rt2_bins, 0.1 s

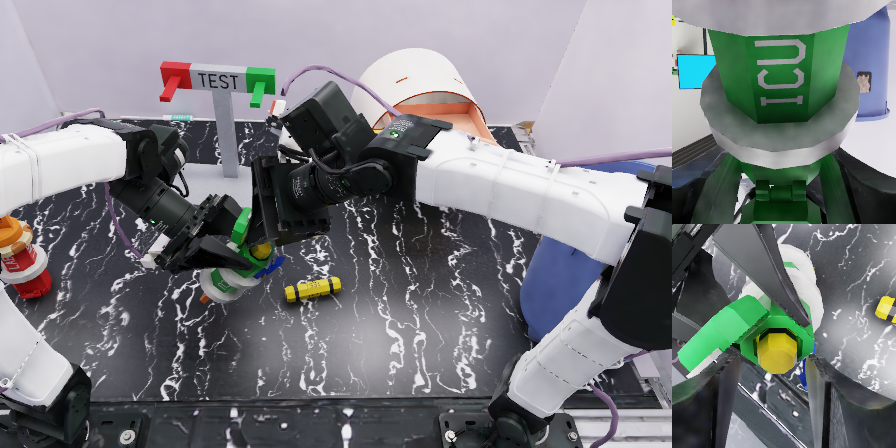R 195 45 215, 35 62 -70, 51 -75 -42, 40. L 197 75 174, -24 -76 -60, 96 -29 -2, 46. Camera -254 -10 708, 69 -6 -72, -2 -100 6

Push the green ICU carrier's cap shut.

0 128 128 128 128 128 128 133 128 128 128 128 128 128 153
